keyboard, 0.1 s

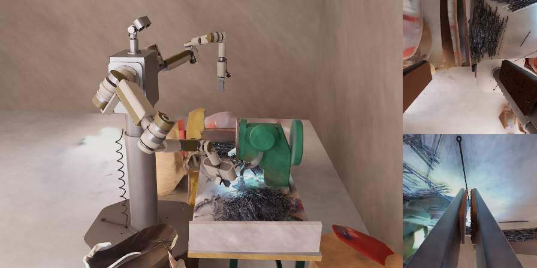R 127 863 1654, 32 84 44, -81 1 58, 4. L 120 519 2217, 0 100 1, -10 1 -99, 84. Camera 901, 0 34 94, 100 0 0

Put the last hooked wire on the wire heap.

R> s1 x4
